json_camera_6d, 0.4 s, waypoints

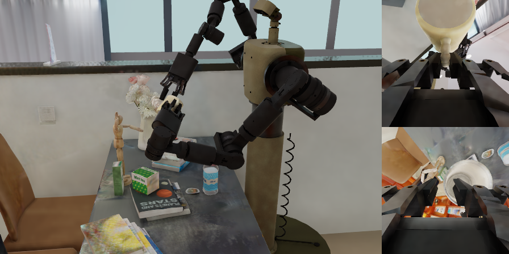R -101 -118 1568, -45 89 -4, 84 41 -35, 30. L -59 -88 1482, 18 -51 84, -78 -60 -20, 15. Camera 791, 0 -94 -34
{"right": {"position": [-0.101, -0.118, 1.568], "rotation": [0.290, 0.193, 0.937, 0.844, 0.411, -0.345], "gripper": 0.030}, "left": {"position": [-0.059, -0.088, 1.482], "rotation": [-0.605, 0.621, 0.498, -0.777, -0.598, -0.197], "gripper": 0.015}}

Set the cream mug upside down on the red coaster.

{"right": {"position": [-0.057, -0.176, 1.578], "rotation": [0.313, 0.204, 0.928, 0.832, 0.413, -0.371], "gripper": 0.032}, "left": {"position": [-0.060, -0.092, 1.482], "rotation": [-0.607, 0.618, 0.499, -0.775, -0.600, -0.199], "gripper": 0.000}}
